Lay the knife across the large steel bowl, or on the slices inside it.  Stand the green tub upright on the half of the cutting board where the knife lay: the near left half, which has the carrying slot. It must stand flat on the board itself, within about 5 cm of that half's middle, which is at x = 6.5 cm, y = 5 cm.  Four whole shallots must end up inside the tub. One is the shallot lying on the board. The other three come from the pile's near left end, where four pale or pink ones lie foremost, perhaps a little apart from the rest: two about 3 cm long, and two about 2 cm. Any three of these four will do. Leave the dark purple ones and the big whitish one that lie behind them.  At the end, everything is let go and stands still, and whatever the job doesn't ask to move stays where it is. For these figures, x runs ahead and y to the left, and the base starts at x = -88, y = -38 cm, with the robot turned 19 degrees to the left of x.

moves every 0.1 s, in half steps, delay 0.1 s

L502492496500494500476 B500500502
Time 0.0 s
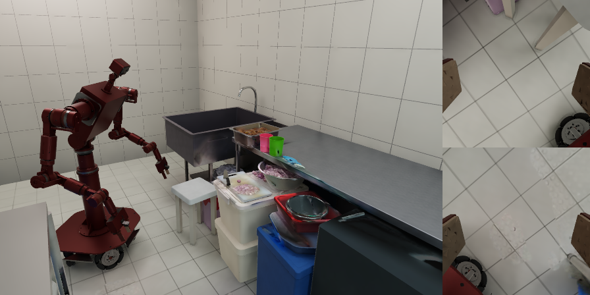C520 R361763601533594498487503401074e269671606 L385764804533594499489503401074e295671817 E500539

R504496500 L503488488498488500476
L505474477500476500493
L508460469500464498500
L511446456498456498500
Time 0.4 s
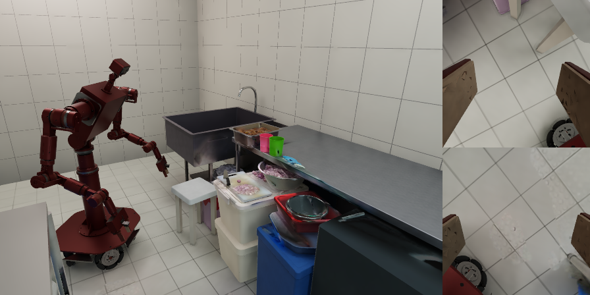C520 R361763601533594498487503401074e269671606 L386760802533594505503504400052e294671810 E500539

L512440452500450498500
L516436450500448498500
L514434446500446498500e531502442
L516434448500446498500e541502457
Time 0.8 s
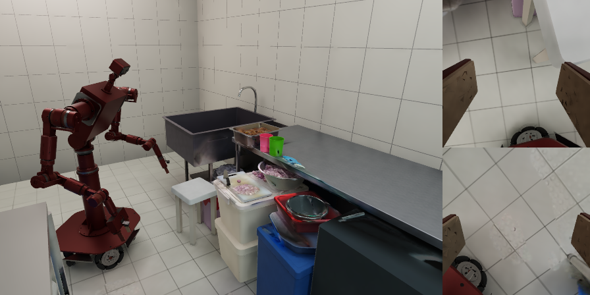C520 R361763601533594498487503401074e269671606 L389747792530594517541504409052e297671791 E500539

L517436454500448498500
L516432448500446496500
L516432446500446496500e560494446
L516432448500446498500e578500478
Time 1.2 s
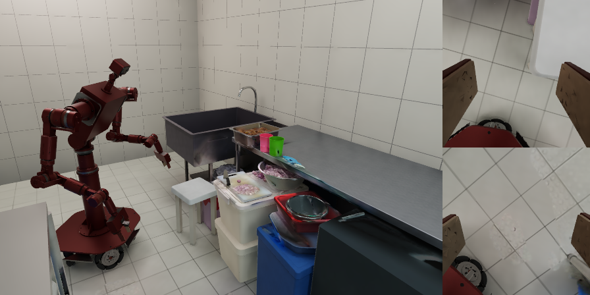C520 R361762601533594498487503401074e269671606 L392732783522593529574503433052e307670779 E500539

L518432451500448498500
L518432451500448498500
L518434447500448498500e600488490
L518434449500448498500e604482493
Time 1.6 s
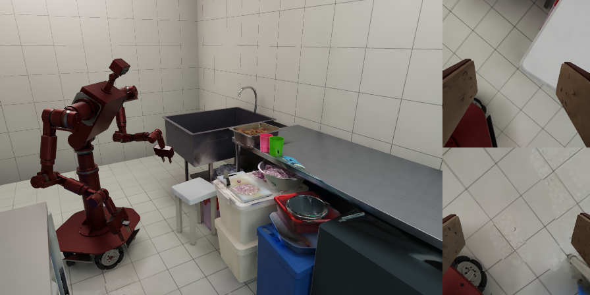C520 R361762601533594498487503401074e269671606 L394717773510593536595502469052e324669774 E500539

L516434452502450498500
L515440458502458498500
L514450462500464498500
L509468475498474500500
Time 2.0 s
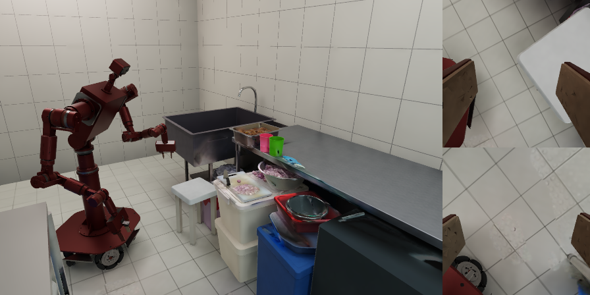C520 R361762601533594498487503401074e269671606 L397704764498592538600500505052e343664772 E500539

L508480483500486500500
L503492490500494500500
L502498496
hold
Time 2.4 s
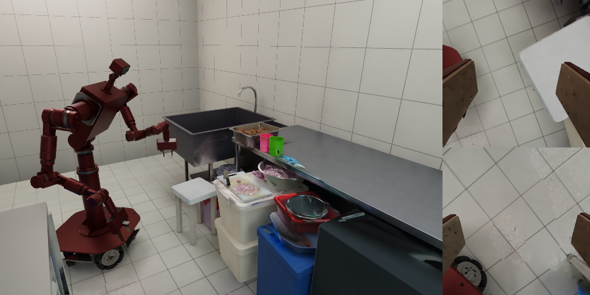C520 R361762601533594498487503401074e269671606 L398700761494592538599500515052e349662771 E500539

hold
L498502496
L498502496
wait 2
B505498500
B509495500
B513493500
B516491500
B517491500
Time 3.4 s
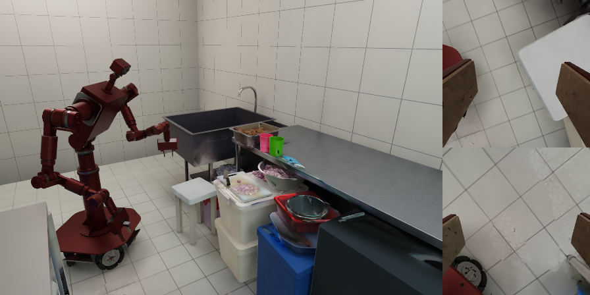C520 R363762600533594498487503401074e271671605 L400700760494592538599501515052e351661770 E500539

B518491500
B518491500
B518491500
B518491500
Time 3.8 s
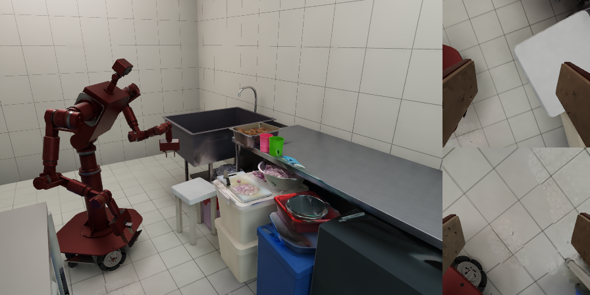C520 R367762597533594498487503401074e275671602 L404700757494592538599501515052e355661767 E500539

B517491500
B517491500
B517490500
B517490500
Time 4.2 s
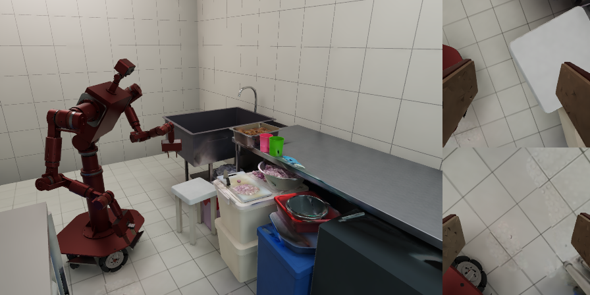C520 R371762594533594498487503401074e279671599 L409700755494592538599501515052e359661764 E500539

B518490500
B518491500
B518491500
B517491500
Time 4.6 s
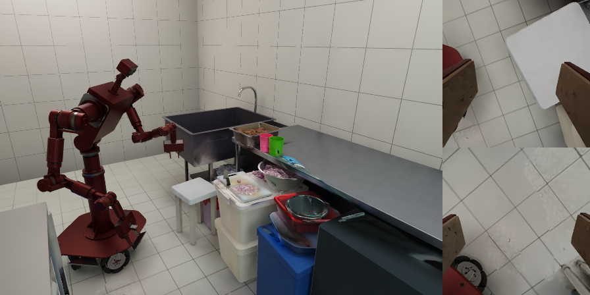C520 R376762591533594498487503401074e283671596 L413700752494592538599501515052e364661761 E500539

B517491500
B517491500
B517491500
B518491500
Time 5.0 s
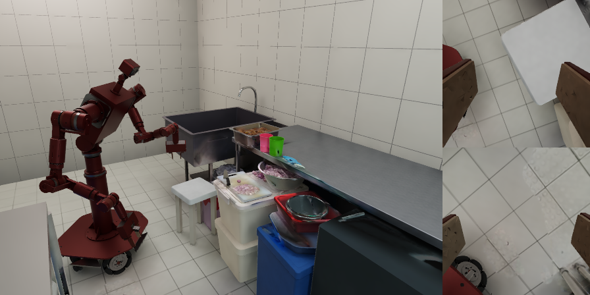C520 R380762589533594498487503401074e288671594 L417700749494592538599501515052e368661758 E500539

B518490500
B518490500
B518490500
B517491500
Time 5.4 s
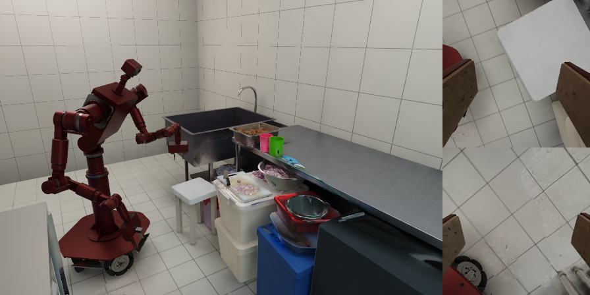C520 R384762586533594498487503401074e292671591 L421700746494592538599501515052e372661756 E500539

B517491500
B517491500
B517491500
B518491500
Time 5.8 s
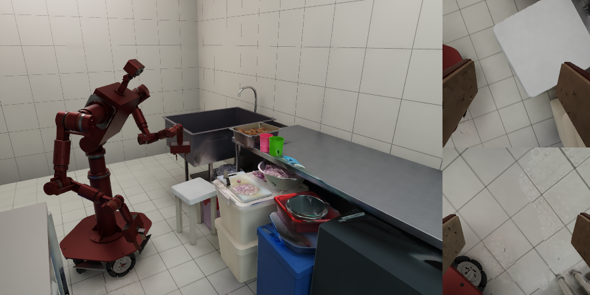C520 R388762583533594498487503401074e296671588 L425700743494592538599501515052e376661753 E500539

B518491500
B518490500
B517490500
B517490500
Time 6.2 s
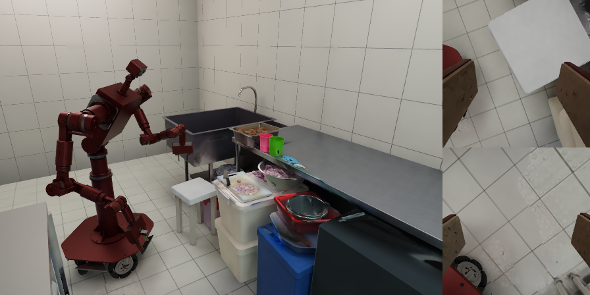C520 R393762580533594498487503401074e301671585 L430700740494592538599501515052e381661750 E500539

B517491500
B517491500
B518491500
B518491500
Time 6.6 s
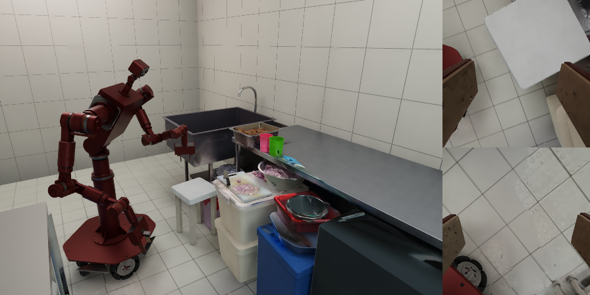C520 R397762577533594498487503401074e305671582 L434700738494592538599501515052e385661747 E500539

B518491500
B518491500
B517490500
B517490500
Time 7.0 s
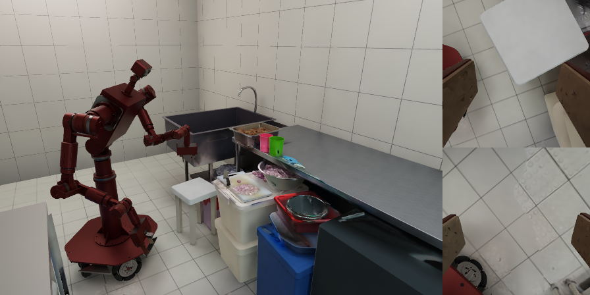C520 R401762574533594498487503401074e309671580 L438700735494592538599501515052e389661744 E500539

B517490500
B517491500
B518491500
B518491500
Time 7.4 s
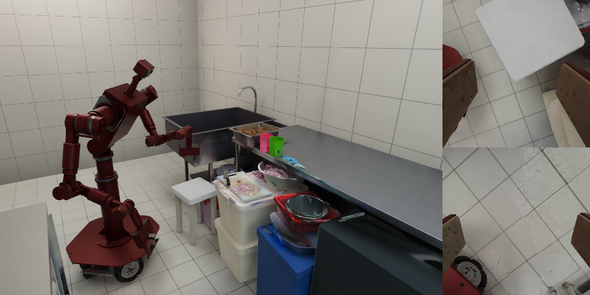C520 R405762571533594498487503401074e313671577 L442700732494592538599501515052e393661741 E500539

B518491500
B517491500
B517491500
B517491500
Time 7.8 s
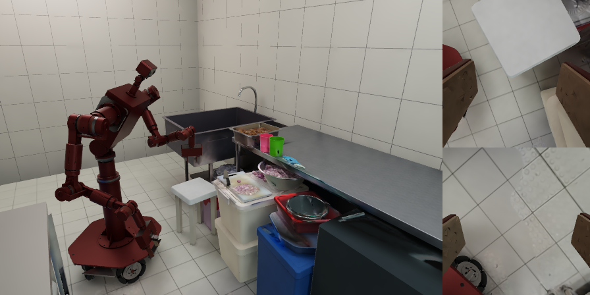C520 R410762569533594498487503401074e317671574 L447700729494592538599501515052e397661739 E500539

B517490500
B518490500
B518490500
B518491500
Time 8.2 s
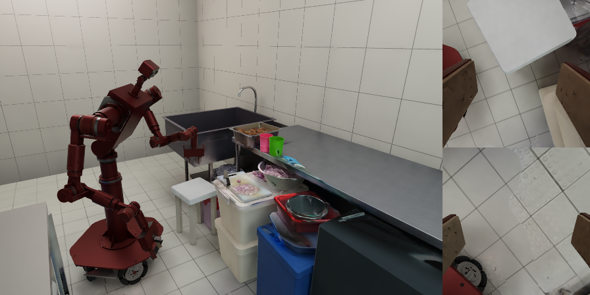C520 R414762566533594498487503401074e322671571 L451700726494592538599501515052e402661736 E500539

B518491500
B517491500
B517491500
B517491500
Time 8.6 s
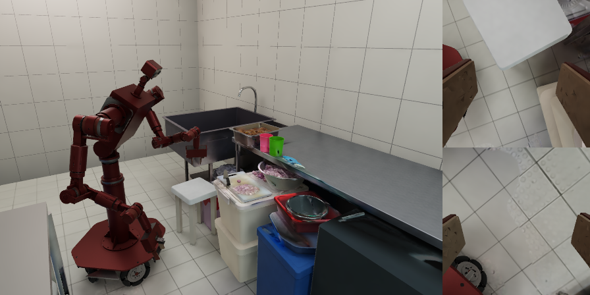C520 R418762563533594498487503401074e326671568 L455700723494592538599501515052e406661733 E500539

B517491500
B518490500
B518490500
B518490500
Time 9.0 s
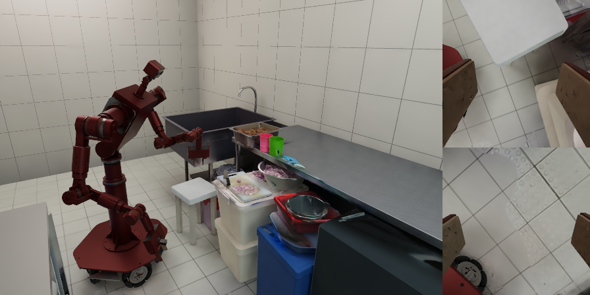C520 R422762560533594498487503401074e330671565 L459700721494592538599501515052e410661730 E500539

B518491500
B517491500
B517491500
B517491500
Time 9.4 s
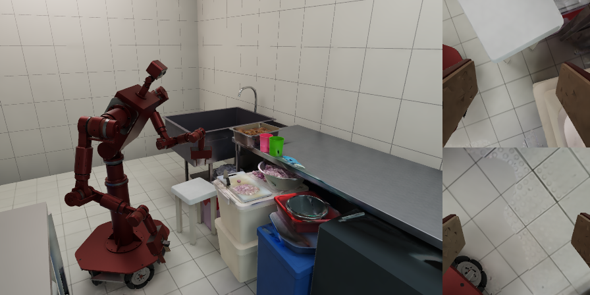C520 R427762557533594498487503401074e334671563 L464700718494592538599501515052e414661727 E500539

B517491500
B518491500
B518490500
B518490500
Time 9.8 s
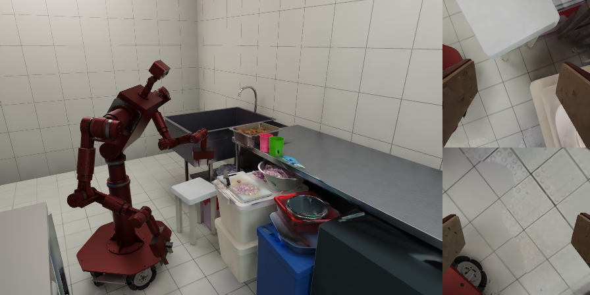C520 R431762555533594498487503401074e339671560 L468700715494592538599501515052e419661725 E500539

B517490500
B517491500
B517491500
B517491500
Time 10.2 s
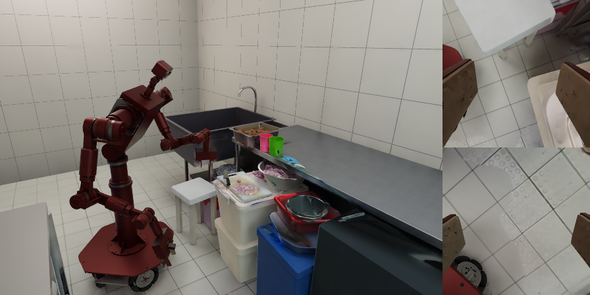C520 R435762552533594498487503401074e343671557 L472700712494592538599501515052e423661722 E500539

B518491500
B518491500
B518491500
B518490500
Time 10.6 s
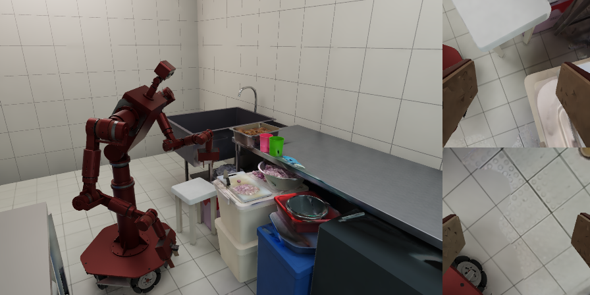C520 R439762549533594498487503401074e347671554 L476700709494592538599501515052e427661719 E500539

B517490500
B517490500
B517491500
B517491500
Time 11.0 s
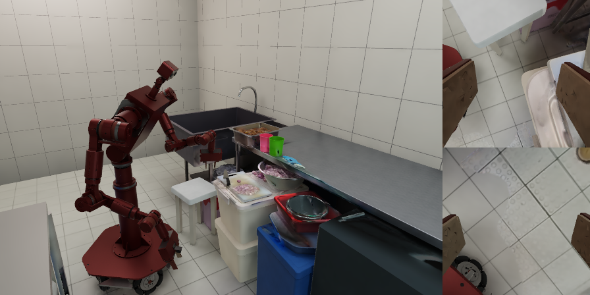C520 R443762546533594498487503401074e351671551 L481700706494592538599501515052e431661716 E500539

B518491500
B518491500
B518491500
B518491500
